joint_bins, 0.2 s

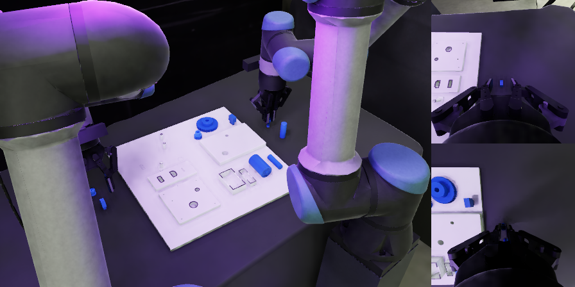R joints -210 -78 130 -142 -90 -23, 440 -351 43, 1 0 -100, -13 -99 0, 11. L joints -202 -64 102 -101 -97 166, 474 168 57, -47 6 -88, 12 99 0, 43. Camera -272 427 835, 59 -48 -65, -63 -77 0

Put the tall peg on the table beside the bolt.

128 129 128 127 128 128 0 128 128 128 128 128 128 129
